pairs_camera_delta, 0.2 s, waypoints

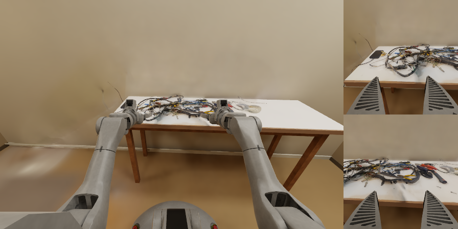R 253 4 876, 0 -8 100, 100 -1 0, 119. L -201 2 871, 1 -9 100, 100 1 -1, 119. Base. Camera 575, 0 -87 -50

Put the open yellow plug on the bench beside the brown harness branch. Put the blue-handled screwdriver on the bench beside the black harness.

base forward=+4 left=+0 turn_left=-0.1
